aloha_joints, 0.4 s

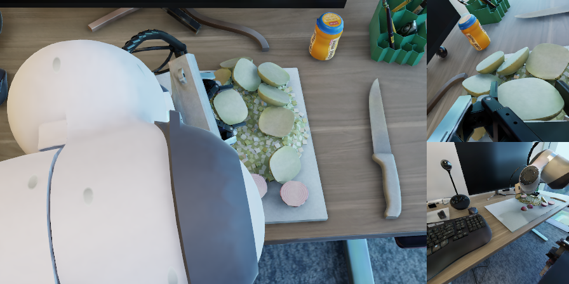R joints 16 45 -13 -104 -95 132 -7, 710 -103 102, 50 -76 -42, -85 -32 -43, 67. Camera 152 -2 861, 54 -7 -84, -3 -100 6
[0.279, 0.784, -0.229, -1.814, -1.650, 2.312, -0.113, 0.76]

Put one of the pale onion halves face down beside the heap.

[0.250, 0.799, -0.172, -1.700, -1.569, 2.334, 0.763, 0.30]
